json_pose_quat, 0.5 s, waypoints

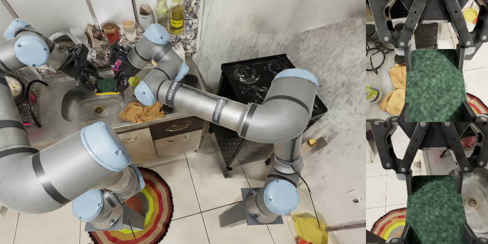R 442 287 412, -4 67 -75, 100 5 0, 65. L 438 343 413, 3 -53 -85, -100 -6 0, 65. Camera -128 30 1039, 52 -3 -85, -3 -100 2
{"right": {"position": [0.442, 0.287, 0.412], "rotation": [0.260, -0.643, -0.678, -0.244], "gripper": 0.065}, "left": {"position": [0.438, 0.343, 0.413], "rotation": [0.191, 0.699, -0.659, 0.201], "gripper": 0.065}}

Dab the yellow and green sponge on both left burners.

{"right": {"position": [0.442, 0.288, 0.412], "rotation": [0.258, -0.646, -0.676, -0.243], "gripper": 0.024}, "left": {"position": [0.436, 0.363, 0.443], "rotation": [0.189, 0.701, -0.658, 0.199], "gripper": 0.088}}
